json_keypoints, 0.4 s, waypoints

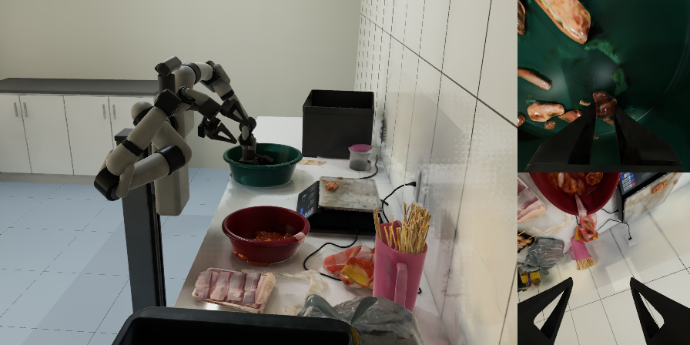R 275 -248 426, 80 2 -61, 27 88 39, 89. L 214 453 15, 0 1 -100, -21 -98 -1, 26. Camera 497 -1749 847, -10 93 -34, 99 11 0
{"right": {"points": [179.8, -250.0, 499.0, 260.2, -295.9, 405.2, 290.1, -199.8, 447.3]}, "left": {"points": [214.3, 452.0, 135.5, 208.9, 430.2, 15.4, 218.6, 475.2, 15.6]}}

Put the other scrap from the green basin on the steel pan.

{"left": {"points": [268.3, 410.8, 249.3, 261.2, 394.5, 128.6, 283.3, 432.3, 130.1]}}
